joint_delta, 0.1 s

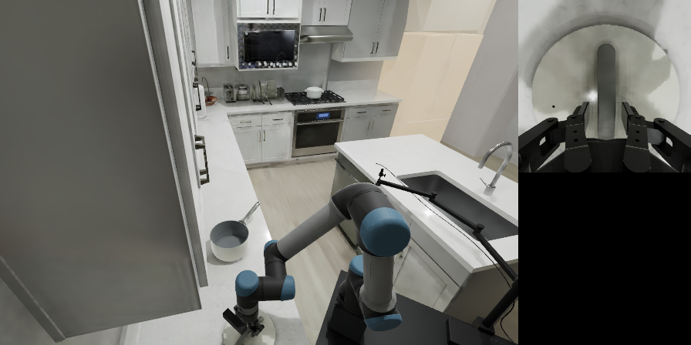R joints -149 -76 124 -137 -90 -47, 327 354 50, -1 -1 -100, 98 -20 0, 38. Camera 40 783 1070, 42 -74 -53, -87 -49 0

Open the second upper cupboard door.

R499500498501500497501
